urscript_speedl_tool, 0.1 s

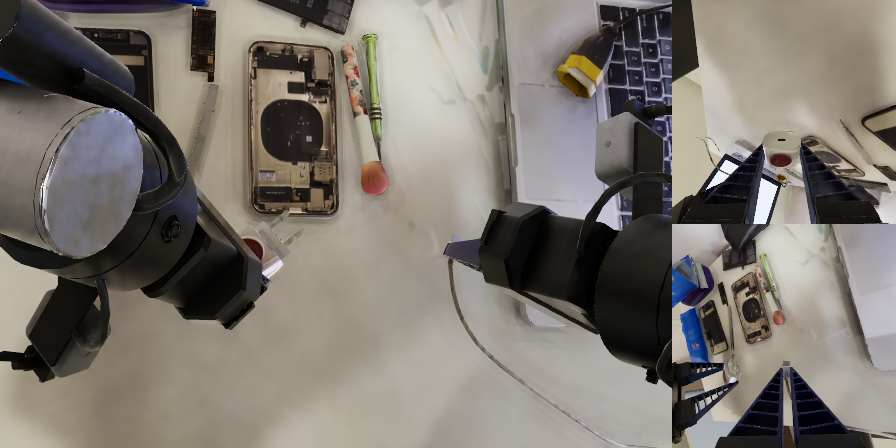R 260 606 143, -31 87 38, 88 41 -22, 10. L 108 650 135, 52 85 -2, -56 35 75, 42. Camera 708, 26 94 24, 96 -26 0

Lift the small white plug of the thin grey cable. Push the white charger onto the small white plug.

speedl(in_tool([0.040, -0.020, -0.042, 0.39, -0.13, 0.38]), a=5) # right
rq_move(255) # right
speedl(in_tool([-0.047, -0.016, 0.023, 0.31, -0.16, -0.63]), a=5) # left
rq_move(255) # left
